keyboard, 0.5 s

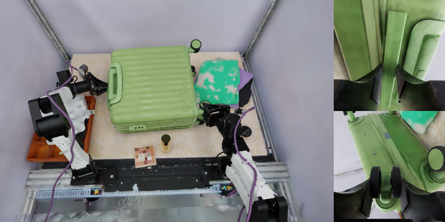R 190 793 431, -25 30 92, 4 95 -30, 45. L -291 810 561, 84 23 49, 25 -97 2, 25. Camera 956, 1 89 46, 100 -1 0

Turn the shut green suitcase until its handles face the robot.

R> d17 r2 w58 q10 x43 L> d8 r2 s32 i1 j1 x25
